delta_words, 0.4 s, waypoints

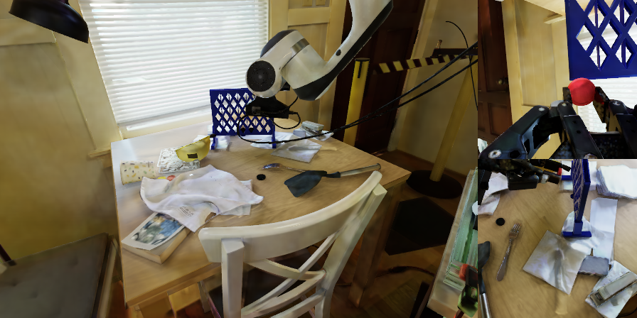R 106 207 911, 18 29 94, -98 -6 21, 30. Camera 470, -3 48 88, 100 6 0

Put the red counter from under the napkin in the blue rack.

R left 44 up 34 away 46 tipaway 15 ccw 7 tipright 5 close 30
